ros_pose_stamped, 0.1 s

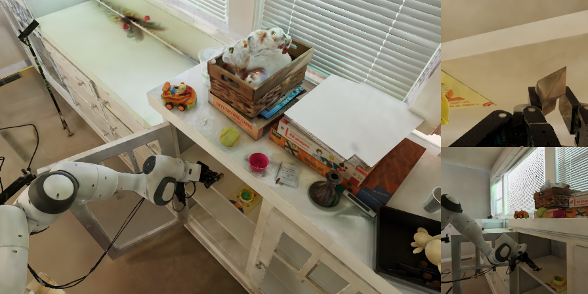R 777 11 40, 62 -41 -66, 55 83 0, 22. Camera 204 -373 1081, 54 34 -77, 53 -85 0
pose: {position: {x: 0.7774, y: 0.0108, z: 0.0403}, orientation: {x: 0.262, y: 0.874, z: -0.118, w: 0.393}}
gripper: {position: 0.0218}

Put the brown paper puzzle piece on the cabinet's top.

pose: {position: {x: 0.7375, y: 0.0346, z: 0.0715}, orientation: {x: 0.169, y: 0.907, z: -0.071, w: 0.379}}
gripper: {position: 0.0000}
